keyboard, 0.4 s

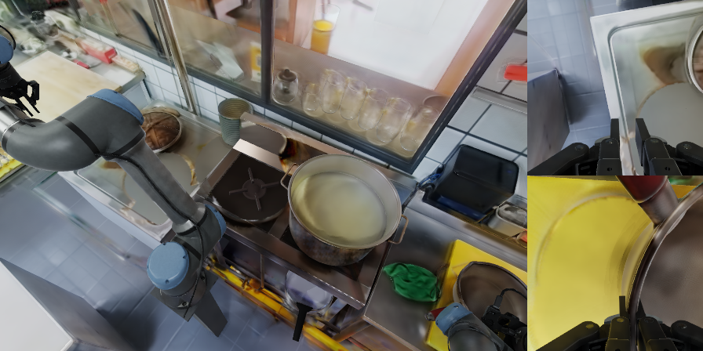R 645 924 118, 17 95 27, 53 -32 79, 5. L -786 653 750, 0 100 0, 66 0 75, 16. Camera 1006, 0 81 59, 100 0 0

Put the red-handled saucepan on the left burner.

R> r11 x5 L> x1
